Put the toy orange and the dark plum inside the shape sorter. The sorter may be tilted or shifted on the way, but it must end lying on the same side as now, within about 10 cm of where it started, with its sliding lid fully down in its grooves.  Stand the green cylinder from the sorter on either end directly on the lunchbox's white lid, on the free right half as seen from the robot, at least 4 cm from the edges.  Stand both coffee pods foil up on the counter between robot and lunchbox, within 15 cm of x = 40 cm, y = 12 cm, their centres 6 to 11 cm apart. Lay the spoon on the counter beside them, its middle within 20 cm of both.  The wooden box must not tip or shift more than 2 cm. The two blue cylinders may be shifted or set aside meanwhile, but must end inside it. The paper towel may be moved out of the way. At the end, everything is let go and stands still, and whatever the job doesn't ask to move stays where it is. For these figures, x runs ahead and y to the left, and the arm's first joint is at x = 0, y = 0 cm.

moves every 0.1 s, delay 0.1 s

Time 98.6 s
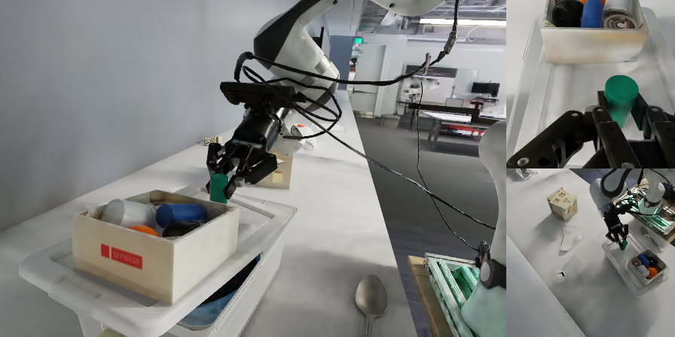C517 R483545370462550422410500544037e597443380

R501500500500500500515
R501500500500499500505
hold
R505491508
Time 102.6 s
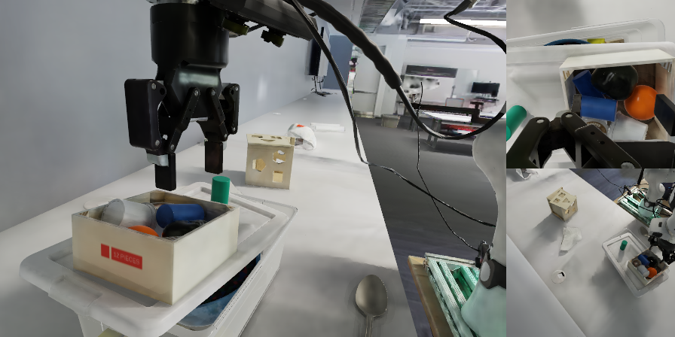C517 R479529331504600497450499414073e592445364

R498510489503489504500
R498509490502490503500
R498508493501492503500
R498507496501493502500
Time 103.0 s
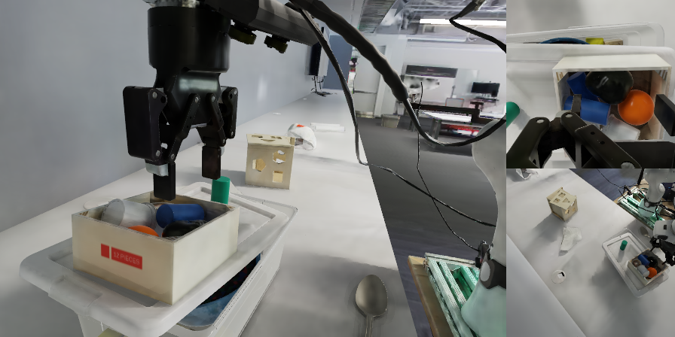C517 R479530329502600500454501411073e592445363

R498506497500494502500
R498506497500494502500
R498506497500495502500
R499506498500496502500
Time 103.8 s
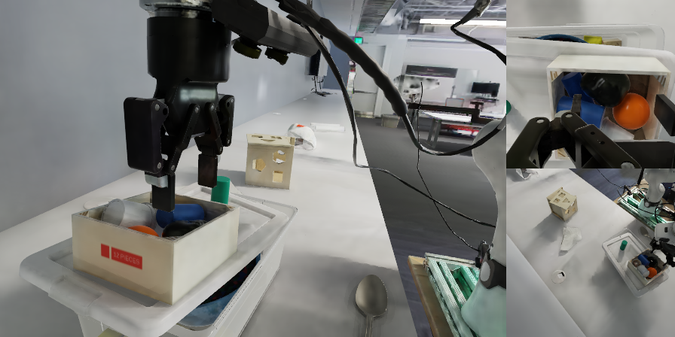C517 R479532328500600500459500409073e592445363

R500498501
R500499501
R500499501
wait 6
R501508501
R501517502
R501526503
R501529504
R500526503
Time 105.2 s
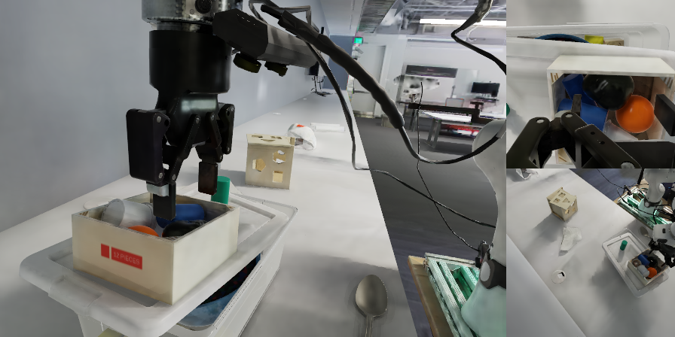C517 R479537329500600500459500409073e592445363

R499522502
R498519500
R498517499
R498513499
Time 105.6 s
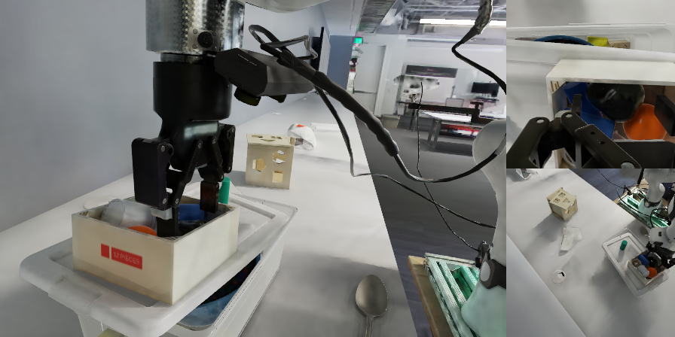C517 R479542330500600500459500409073e591445363

R498513499
R498513499
R498514499
R498514499
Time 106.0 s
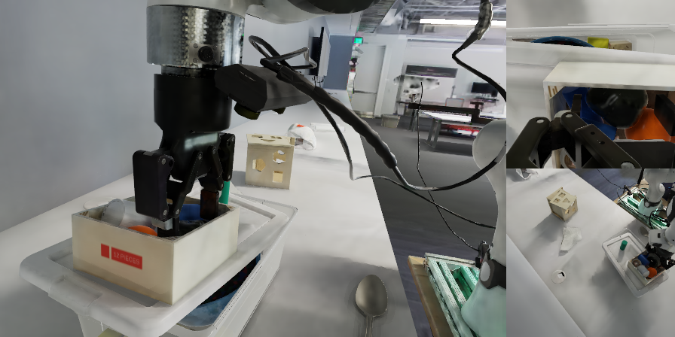C517 R479544330500600500459500409073e591446362

R497511499
R497509499
R497506499
R498505499
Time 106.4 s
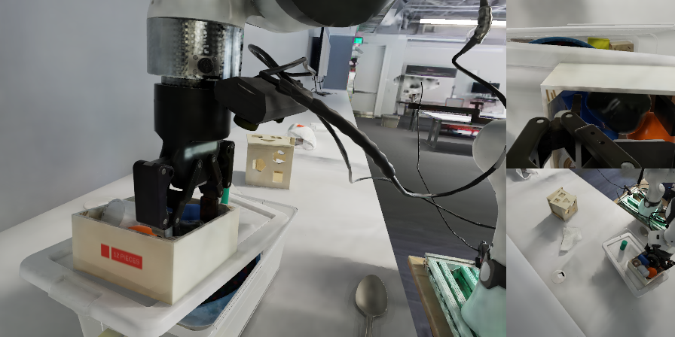C517 R479546330500600501459501409073e590446362

R498505499
R498505499
R498505499
R498504498
R499502498
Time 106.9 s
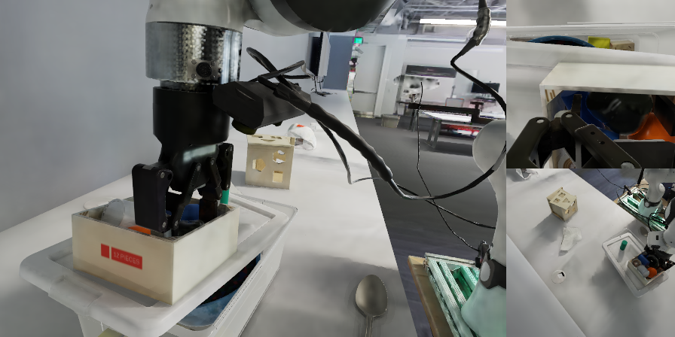C517 R479547330500600501459501409073e590446362

R499500498
R499498498
R499498499
R499498499
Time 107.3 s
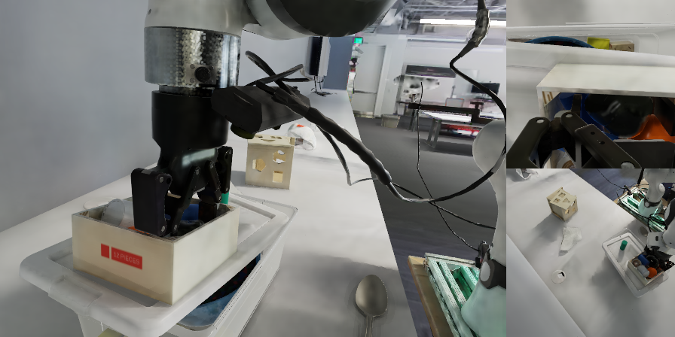C517 R479548330500600500459500409073e590446362

R499498500
hold
hold
hold
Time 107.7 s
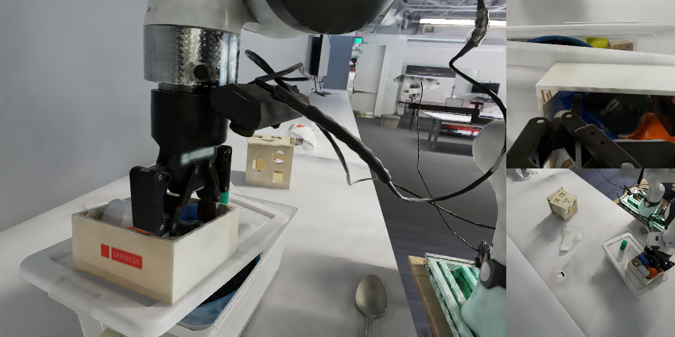C517 R479547330500600500459500409073e590446362

hold
hold
R501500500500501500460
R501500500500501500460
R501500500500501500460
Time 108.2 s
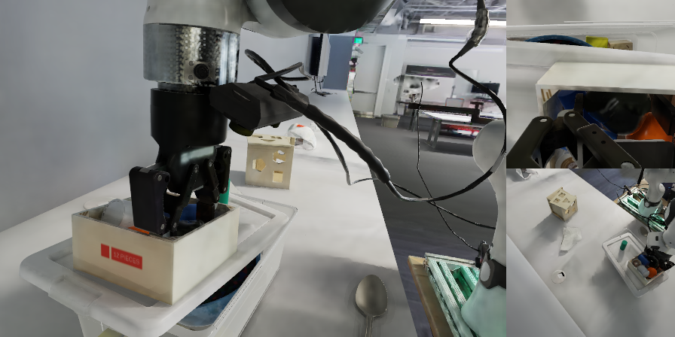C517 R478547330500600500459500409063e590446362

R501501500500501500460
R501501500500501500460
R501501500500501500460
R501487500
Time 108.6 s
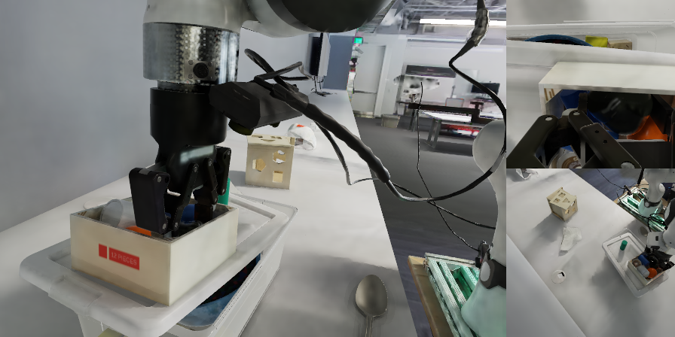C517 R478547330500600500459500409063e590446362

R500473501
R501450503
R503432506500502499490
R508439519498504497490
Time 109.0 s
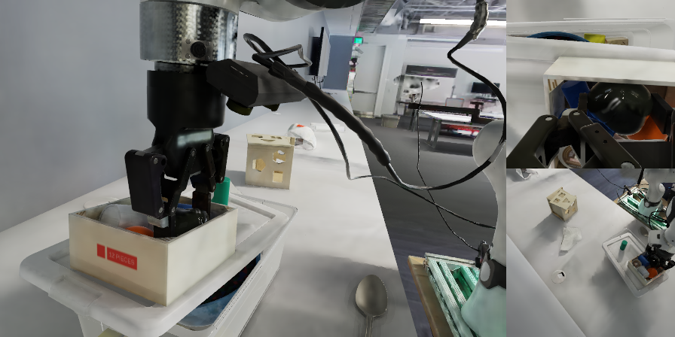C517 R478538330500600499458499409063e591445363

R512454532496506496490
R516471541494508495490
R514484535495506496490
R516491536494505496490
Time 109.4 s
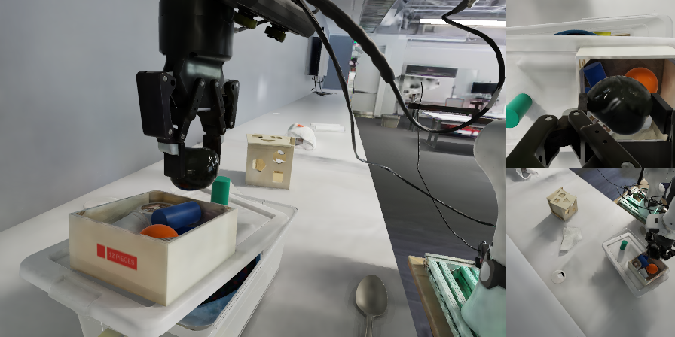C517 R479526339502600494451496413063e595444367

R519495537493505495490
R522496542492506495490
R520496537493505496490
R523497537493505496490
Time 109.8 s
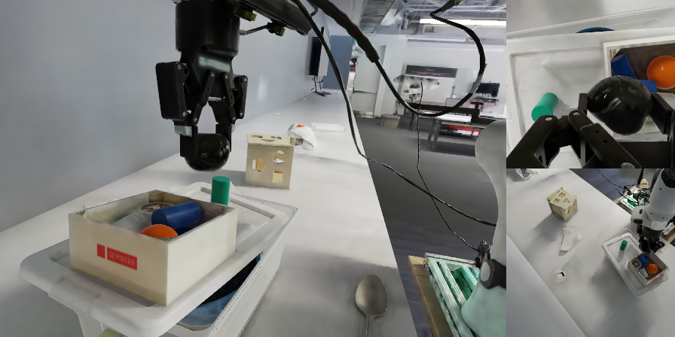C517 R482525351505599487445492417063e598443370

R525497537492506496490
R527498540491507496490
R524498534492506497490
R525498535492506498490
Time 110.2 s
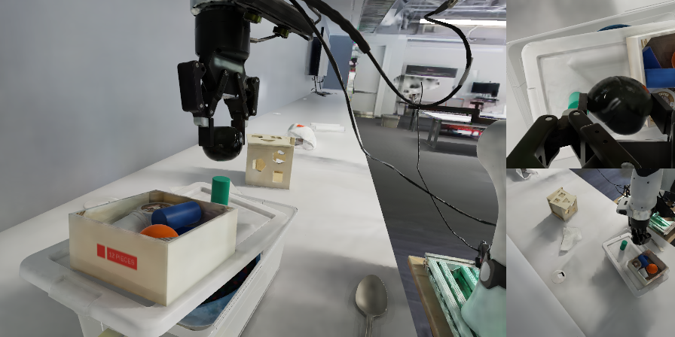C517 R486525363507598479438488422063e601442374

R526499535492506498490
R528500538491507498490
R525499532492506498490
R526500533491506499490
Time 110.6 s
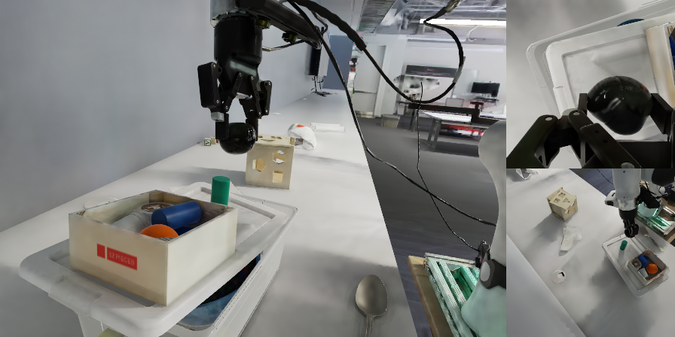C517 R491525374506596472432484429063e605441377

R526501534491507499490
R528502537490508499490
R525501531492506499490
R526501531491507500490
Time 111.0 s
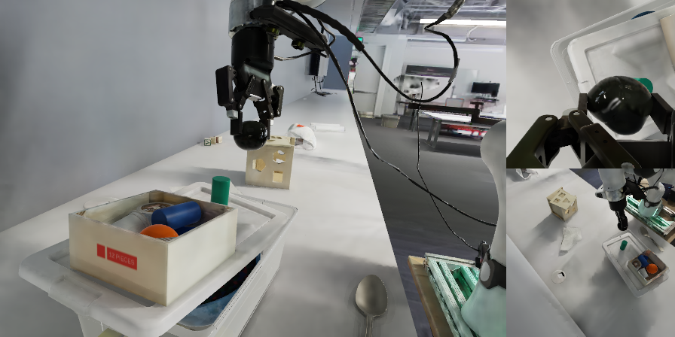C517 R497526386504593464426479437063e608441380

R526502531491507500490
R528503534490508500490
R525502529492507500490
R525503529492507501490
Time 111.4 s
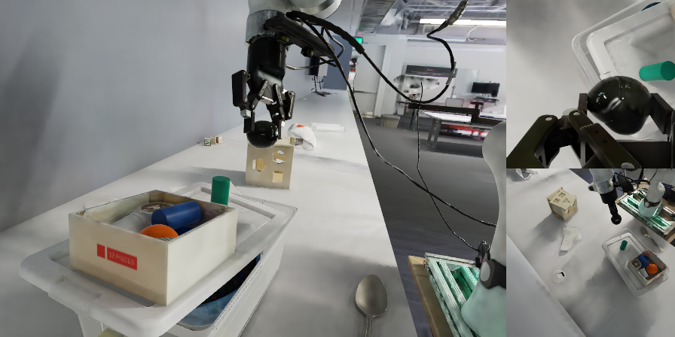C517 R502527397500590456420474446063e611441382

R525503530491508501490
R527504533490509502490
R524503528492508502490
R524504529492508502490
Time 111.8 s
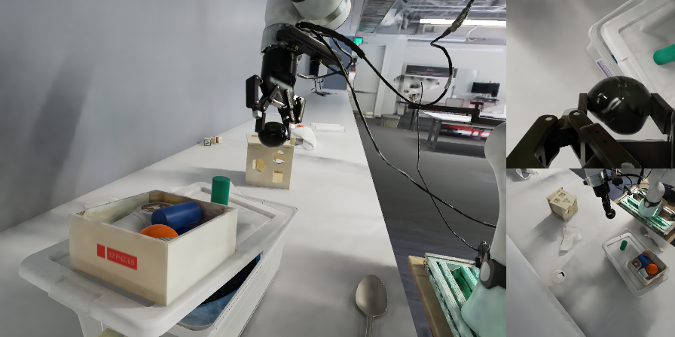C517 R508529408494586450416469456063e613441384

R525504528491509502490
R526505532490510503490
R523505527492508502490
R523506529492509503490
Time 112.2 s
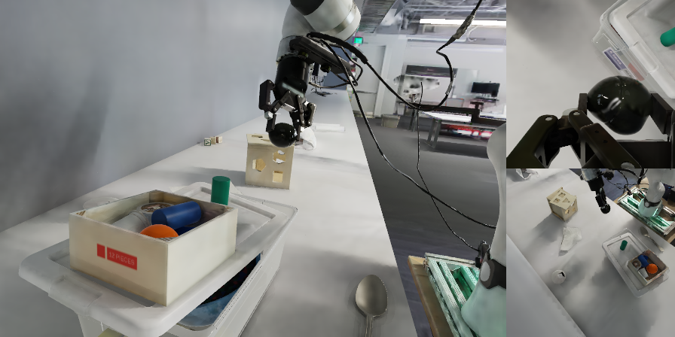C517 R514531419486582444413464468063e614441386

R521508530492510503490
R522510534491511503490
R519509528493509502490
R520511530493509502490
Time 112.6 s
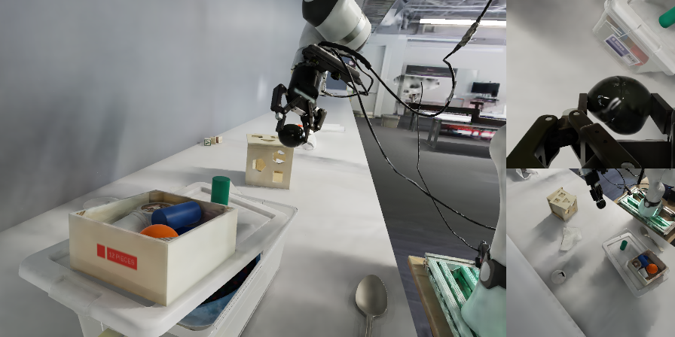C517 R520533429476577441411458481063e615441387

R519511531493510503490
R521513535492512504490
R518511527493509503490
R518512529493510503490
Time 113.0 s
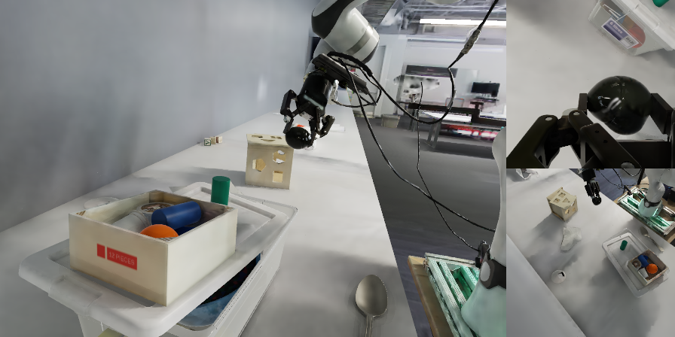C517 R525536439466572440411454495063e613442389

R517512530493511504490
R518514534493513504490
R520515538493514505490
R521516540493515505490
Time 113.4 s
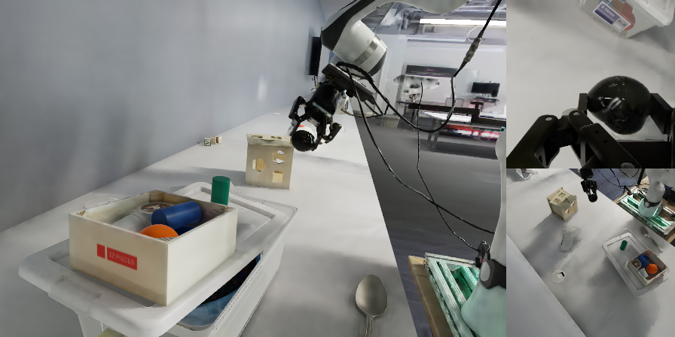C517 R530539449454566441414450511063e609443392

R519515536494514505490
R517517537494515505490
R516517538494516505490
R513515532495514504490
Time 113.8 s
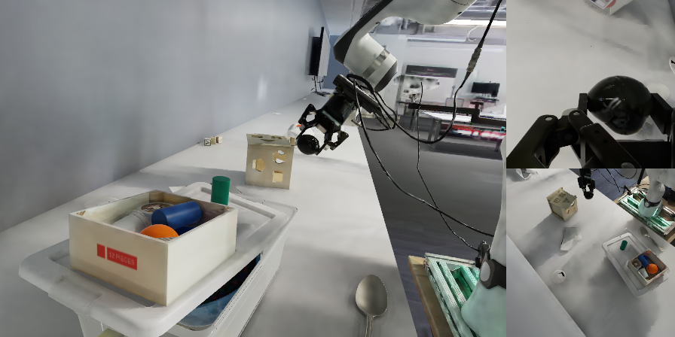C517 R535544461439559447422445529063e604445396

R514517533496515505490
R513518535496517506490
R511514527496513505490
R511516527496515505490
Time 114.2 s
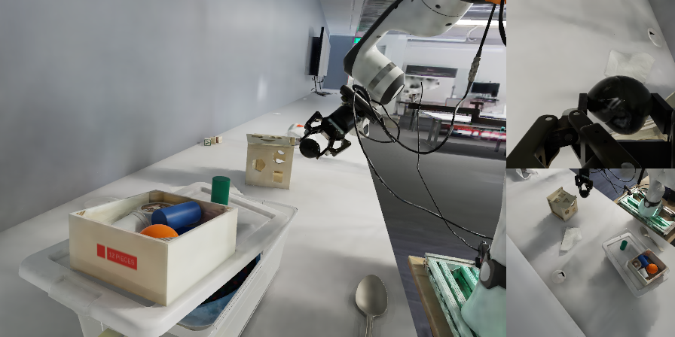C517 R539549472427554457431442545063e599448400

R510517529496518506490
R507519531496521507490
R507522532497523507490
R504525531497524506490
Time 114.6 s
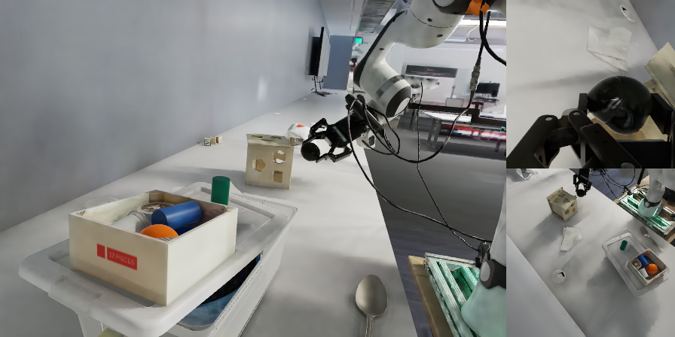C517 R541554482416546472447440560063e595451404

R500526528498522505490
R498522521499518504490
R496519516500514502490
R495516513500511501490
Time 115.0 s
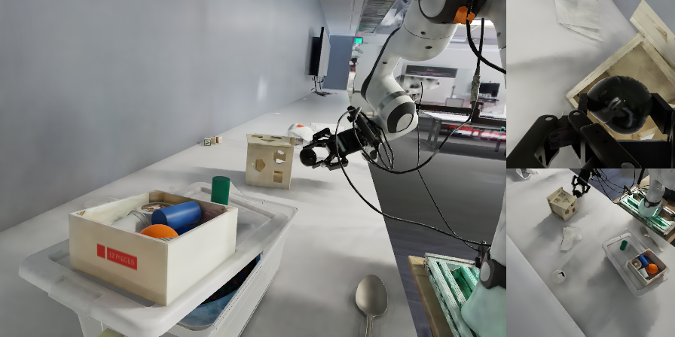C517 R541560489409540489465439571063e593453407

R495513510500509501490
R496511508500507501490
R497510507500506500490
R498510507500506500490
